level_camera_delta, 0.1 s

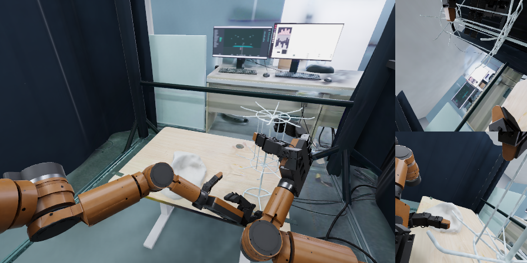R 223 326 539, -69 -1 72, -69 -28 -67, 98, tips -95 -62 159, -140 -167 148, -114 -186 148, -37 -89 40, -19 -109 35. L 138 539 532, 39 -27 88, 92 14 -37, 150, tips -94 46 167, -173 200 128, -162 233 107, -37 91 42, -18 109 36. Base. Camera 649, 0 50 87, 100 0 0

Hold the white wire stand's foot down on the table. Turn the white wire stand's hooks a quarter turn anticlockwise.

R499499503500501499481t501498498i509511500m515518504r499500497l500500500 L500500500500500500501t501499500i501499500m500500500r500500500l500500500 B500500500
